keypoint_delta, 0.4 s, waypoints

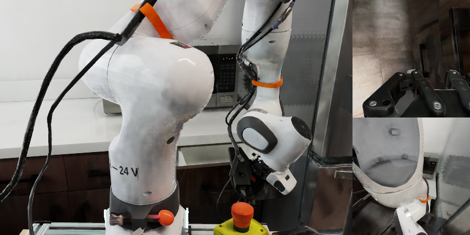R 184 576 797, -37 88 31, -1 -34 94, 36. Camera 443, 0 34 94, 100 1 0

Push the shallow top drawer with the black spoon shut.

R495500526501499508502500499
